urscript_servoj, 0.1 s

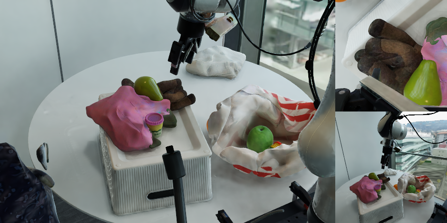R joints 3 10 0 -120 14 136 -42, 594 61 298, 8 18 -98, -58 81 10, 87. Camera -501 641 1017, 73 -36 -57, -44 -90 0
servoj([0.0522, 0.1808, -0.0030, -2.0955, 0.2502, 2.3669, -0.7403])
rq_move(4)

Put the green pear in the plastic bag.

servoj([0.0227, 0.2774, 0.0344, -1.9702, 0.3585, 2.3335, -0.8861])
rq_move(5)
